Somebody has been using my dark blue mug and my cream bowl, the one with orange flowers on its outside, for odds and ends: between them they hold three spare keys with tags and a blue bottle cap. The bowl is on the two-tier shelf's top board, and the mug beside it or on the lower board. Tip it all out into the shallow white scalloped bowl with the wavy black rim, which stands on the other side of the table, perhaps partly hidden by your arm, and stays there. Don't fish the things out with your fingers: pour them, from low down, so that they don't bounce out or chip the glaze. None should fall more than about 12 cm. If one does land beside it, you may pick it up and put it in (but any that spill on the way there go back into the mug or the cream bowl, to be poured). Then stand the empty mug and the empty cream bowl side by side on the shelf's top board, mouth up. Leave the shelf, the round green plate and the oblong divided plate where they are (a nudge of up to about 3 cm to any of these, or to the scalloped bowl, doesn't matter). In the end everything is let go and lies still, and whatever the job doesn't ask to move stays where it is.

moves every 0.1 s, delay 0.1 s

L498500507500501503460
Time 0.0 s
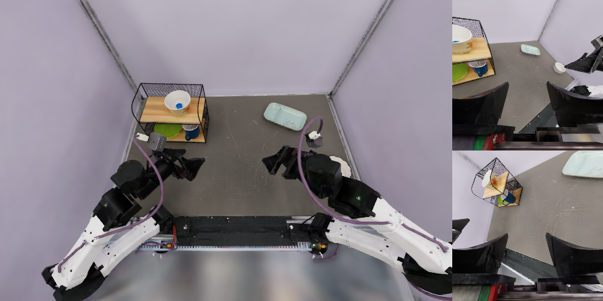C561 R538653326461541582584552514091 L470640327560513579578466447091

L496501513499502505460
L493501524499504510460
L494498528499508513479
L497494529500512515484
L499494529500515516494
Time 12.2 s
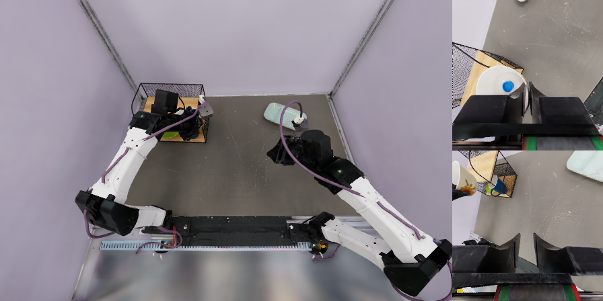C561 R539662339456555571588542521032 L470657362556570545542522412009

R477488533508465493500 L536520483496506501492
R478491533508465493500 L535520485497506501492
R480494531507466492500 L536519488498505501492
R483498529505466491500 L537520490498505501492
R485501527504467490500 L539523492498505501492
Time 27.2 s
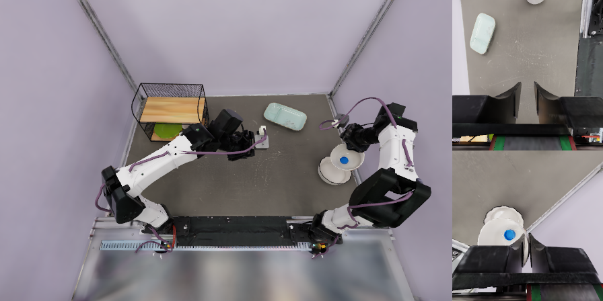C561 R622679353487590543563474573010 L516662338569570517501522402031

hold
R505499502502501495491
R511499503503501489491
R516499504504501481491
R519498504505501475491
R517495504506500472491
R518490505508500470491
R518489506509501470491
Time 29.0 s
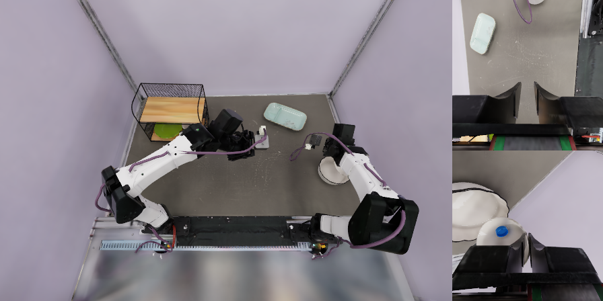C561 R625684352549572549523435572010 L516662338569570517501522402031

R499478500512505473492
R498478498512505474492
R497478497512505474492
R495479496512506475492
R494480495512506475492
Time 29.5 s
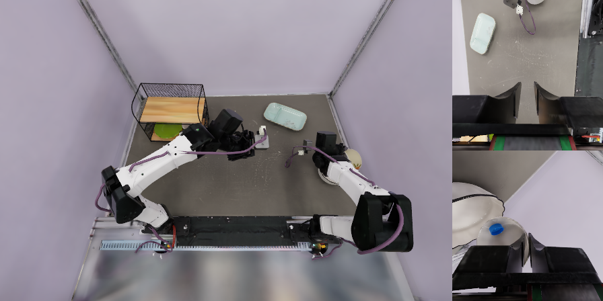C561 R621684353566552554500428569009 L516662338569570517501522402031

R492482494511507476492
R491484492511507476492
R489484491511507476492
R488483490512507477492
R489483489511507479492
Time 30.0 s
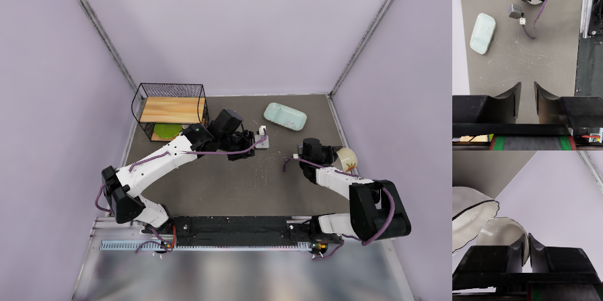C561 R615683353575531558480427565009 L516662338569570517501522402031

R490483488511507481492
R495488487508506488492
R498495487504505493492
R501495487504504497492
R502496488503504498492
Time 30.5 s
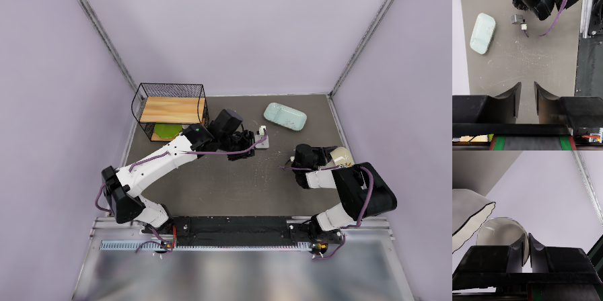C561 R611683354579517559469429563009 L516662338569570517501522402031

R501497489502504498492
R501497489502504498492
R500491489501504502492
R499486489500503506492
R497476491499503514492
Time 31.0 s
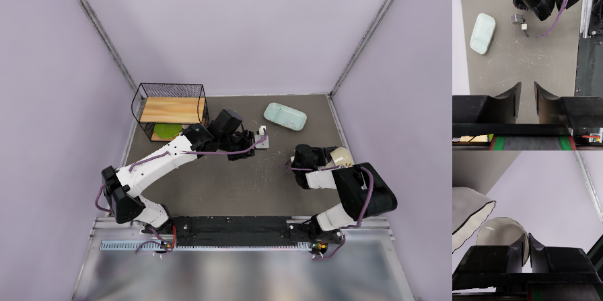C561 R611683353580518558469430564009 L516662338569570517501522402031

R495468494499502520492
R489473496495501524492
R485487493490499526492
R479503491485498527492
R475509489485498527492
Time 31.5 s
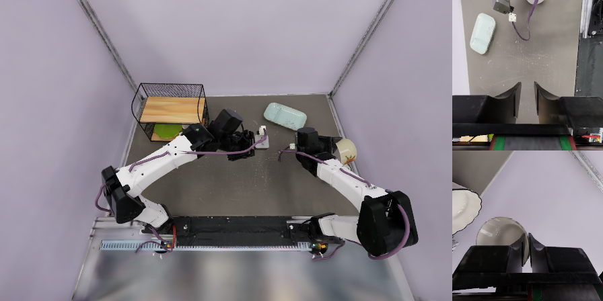C561 R608667355574534558488421561009 L516662338569570517501522402031

R469511489486499528492
R464513491488500528492
R460518493488501528492
R457519494488501528492
R456518495489501528492
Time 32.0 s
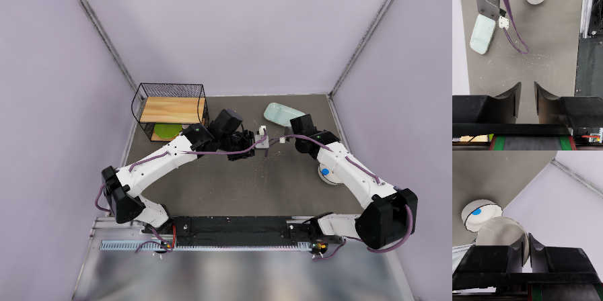C561 R595668357555562556511429569009 L516662338569570517501522402031

R455515496490501529492
R454514496491501529492
R453513497491501529492
R452512498491501529492
R451512499491501529492
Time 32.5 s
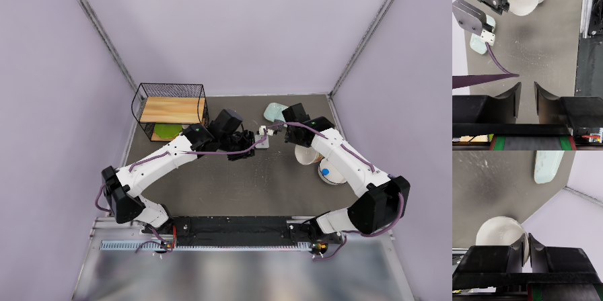C561 R579671359530581550532442575009 L516662338569570517501522402031

R450511499491501530492
R448510499491500530492
R447509500492500531492
R445508501492500531492
R444507501492499531492
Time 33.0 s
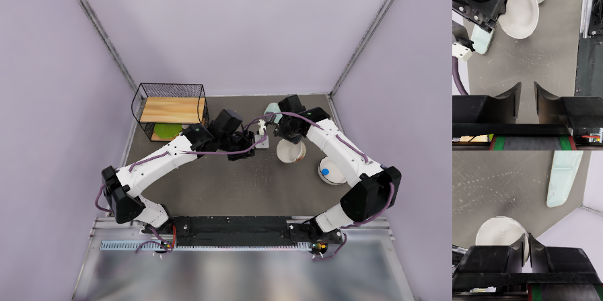C561 R563675361502590543548462579009 L516662338569570517501522402031

R443505504493499532492
R441503506493499533492
R439500507494500534492
R439498509495500535492
R439497509495500535492
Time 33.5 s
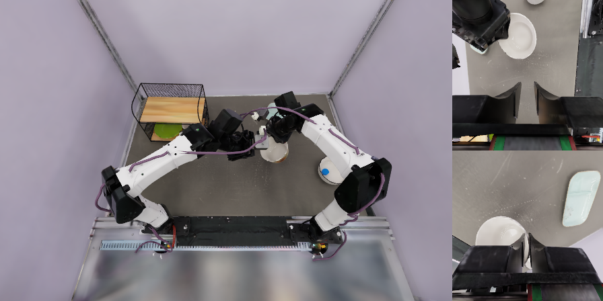C561 R547679363474590534556485581009 L516662338569570517501522402031

R452495507497499528492
R455496506496499526492
R458496504496499524492
R459498503495499524492
R465499501495499520492
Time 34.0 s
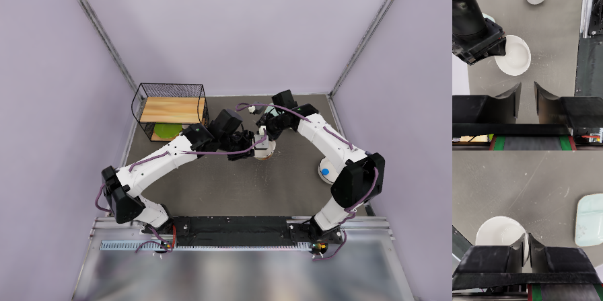C561 R535679366454583533559501581009 L516662338569570517501522402031

R468499499495498519492
R471499498496498517492
R472498498496497516492
R474498497496497515492
R474498497496497515492
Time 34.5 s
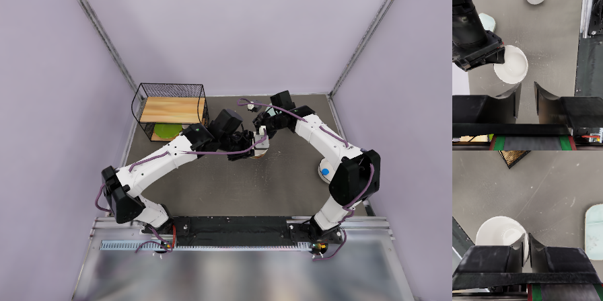C561 R528680368443576531558511580009 L516662338569570517501522402031

R475497497496497515492
R475497496496497514492
R478498496496497513492
R481498495497497511492
R483498493497497509492
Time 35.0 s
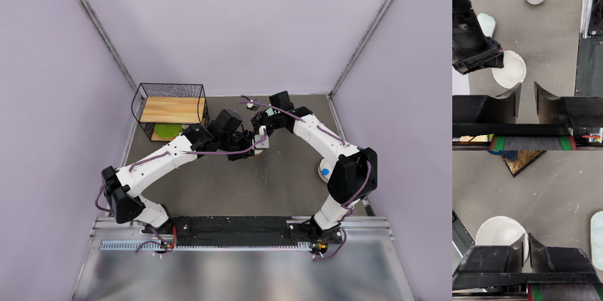C561 R524680369437572531558516580009 L516662338569570517501522402031

R485497493497497508492
R485497493497497508492
R486497493497497508492
R487497494498497507492
R491497495498497505492
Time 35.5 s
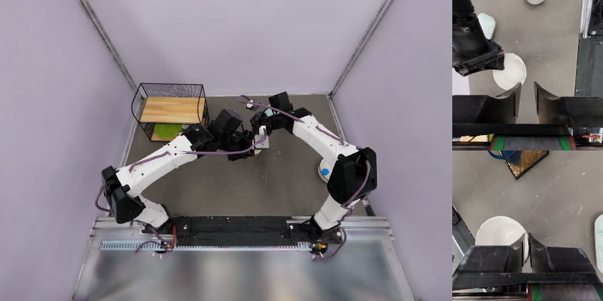C561 R522680369434569529556520580009 L516662338569570517501522402031

R494497497499498503492
R497498499
hold
hold
hold
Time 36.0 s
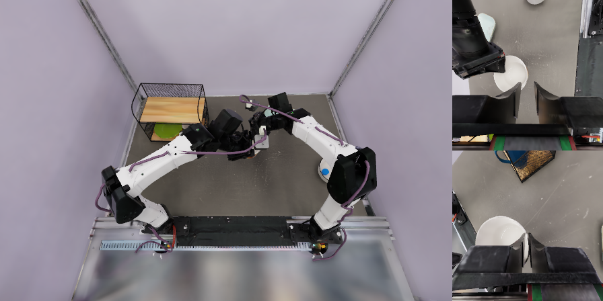C561 R520680367431567527554523581009 L516662338569570517501522402031

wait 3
L506502502
L511504503499500501500
L520509506498500502500
L528511509497500502500
L528513509498499501500
L523515507499499500500
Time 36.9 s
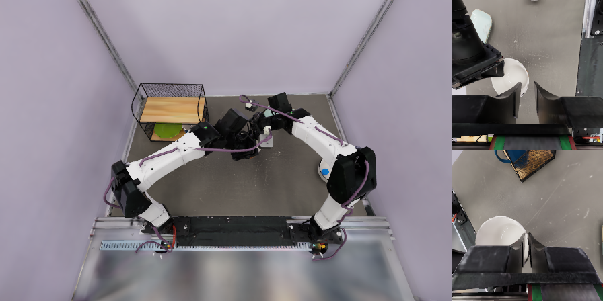C561 R520680367431567527554523581009 L521667340567573514500519402031

L514508504
L510509505
L506513503
L505518503
L503516502
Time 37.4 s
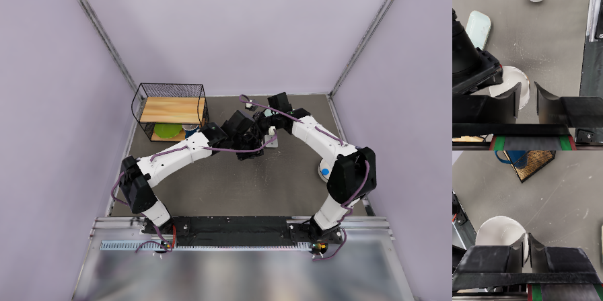C561 R520680368431567527554523581009 L524671341567572514500519402031

L504512503
L504511504
L503512504
L503513504
L503514503
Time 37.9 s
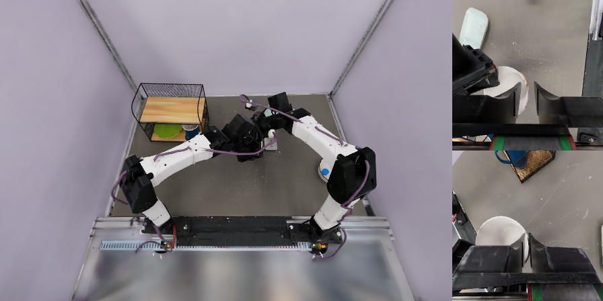C561 R520680368431567527554523581009 L525675341568572514500519402031

L503513503
L502510502
L502506502
L502504502
L502504502
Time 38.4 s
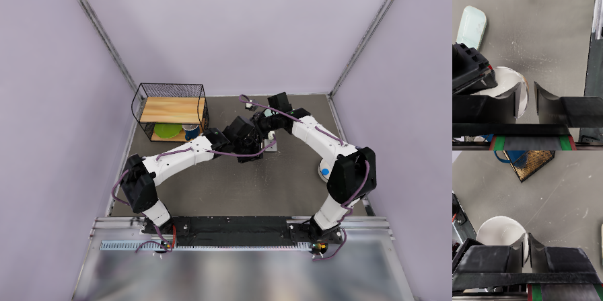C561 R520680368431567527554523581009 L525677342568572514500519402031

L501504502
L501504501
L500503501
hold
hold
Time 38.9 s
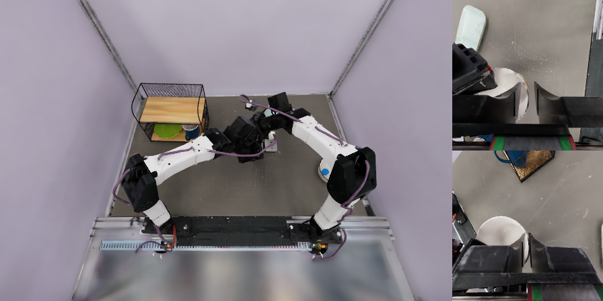C561 R520680368431567527554523581009 L525678342567572514500519402031

L500501500499500501469
L499501500499500501469
L499501500499500500481
R498498499 L501499498500501500492
R499498499 L501499498500502500492
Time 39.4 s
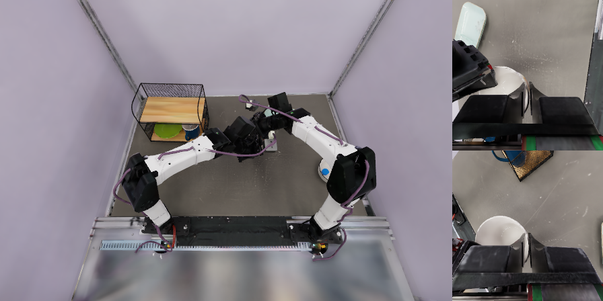C561 R520680368432568528555523580009 L525679342567573515502518402009

R499498499 L501499498500502500492
R498498499
R498498499
R499498499 L501499499
R499498499
R499498499
R499498499 L501499499
R499498499 L501499499
R499498499
R499498499 L501499499
R499498499
R499498499 L501499499
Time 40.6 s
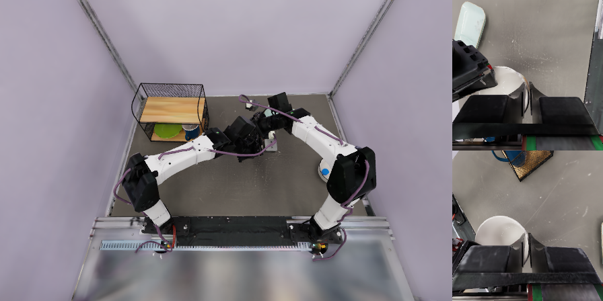C561 R520680368432568528555523580009 L525679342566573515501518402009

R499498499 L501499499
R499498499 L501499499
R499498499500499501523 L501499499
R499498499500499501523 L501499499
R499499499500500501521 L502498499
R504502502500503498500 L500495503501497499492
R506503503500505497500 L499493506502495499492
R506504502499505497500 L499493506502495499492
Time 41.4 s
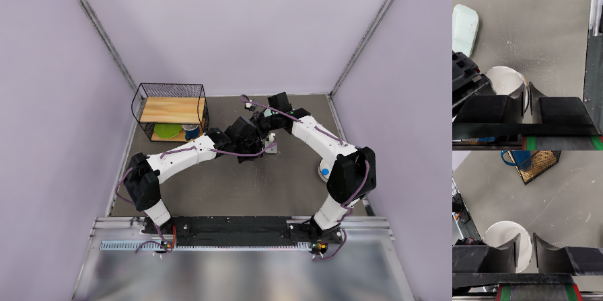C561 R518679367428565525550524583031 L525680341567574510496516401009

R506504502499505497500 L499493506502495499492
R508497503499504497500 L499493506502495499492
R508489503499503497500 L500494505502496499492
R512476504499502498500 L500493504502497498492
R516464505 L501493503502499498492
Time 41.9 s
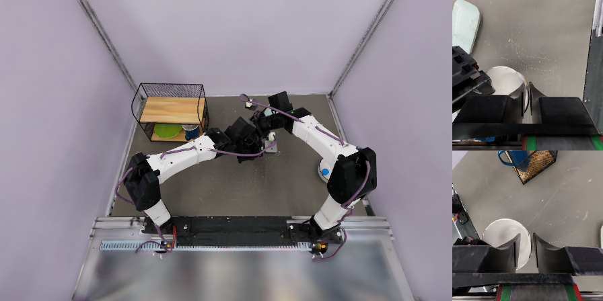C561 R519677368429566527552523582031 L525681342566575512500516401009

R527465502498502498500 L501493502502500498492
R537473496496501498500 L502493501502500498492
R544481489495501498500 L495492502502499498492
R544482485495499498500 L487492505502498498492
R542480482497500499500 L474492507501496499492
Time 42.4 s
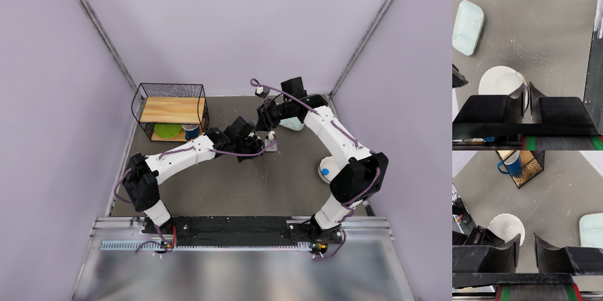C561 R529664371432566531557520580031 L525678342567573514501518402009

R540478481499501500500 L463495510500495500492
R540480477501506501540 L455500510498494502492
R540482474503509501540 L453504507497495503492
R539488471504514501540 L453507503496496504492
R538492474506518500523 L453509499495497505492
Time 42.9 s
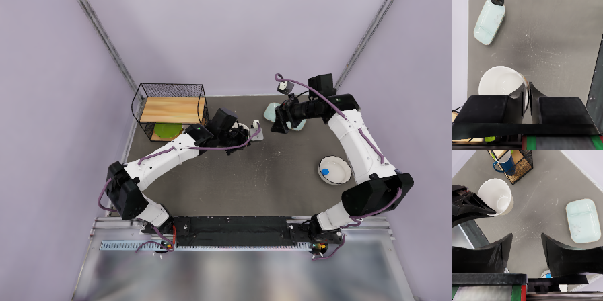C561 R545654364435564541563516576072 L512670349568569526514523404009

R538494479507522500517 L453509499495498505492
R540494484509525500507 L453510499494498505492
R541494488510527500500 L453510498494498504492
R542494489510528499500 L454511498493498504492
R542494490510529499500 L455511497493499504492
